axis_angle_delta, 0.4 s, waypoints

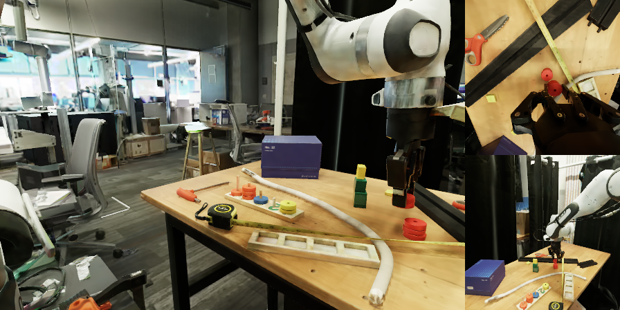R 633 -123 78, 2 -3 -100, -100 -8 -2, 37. Camera 78 -301 271, 61 76 -21, 78 -63 -2

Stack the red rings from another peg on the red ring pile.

position: 1.6 -1.7 -2.2; rotation: 0.85 0.51 -0.12 2.1; gripper: 0.0
